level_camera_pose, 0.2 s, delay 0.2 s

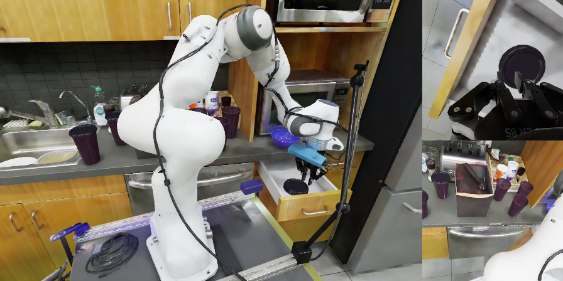R 401 606 766, -2 100 0, -61 -1 80, 27. Camera 710, 0 48 88, 100 0 0
R600652441498600500439499580027

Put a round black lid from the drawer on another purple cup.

R602655441500600500437500578026
